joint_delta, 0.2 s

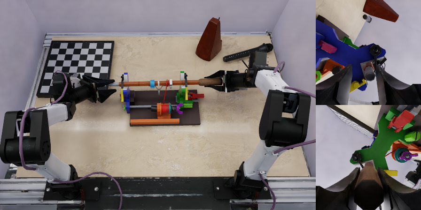R joints -8 102 67 -33 -50 77, 379 -204 133, 34 72 -60, -86 -2 -51, 28. L joints 2 92 36 25 46 -89, 368 175 127, 64 -69 -35, 49 1 87, 37. Camera -165 -13 957, 48 1 -88, 0 -100 -1

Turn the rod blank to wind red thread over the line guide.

R513564635273538521489 L505553432801509506499
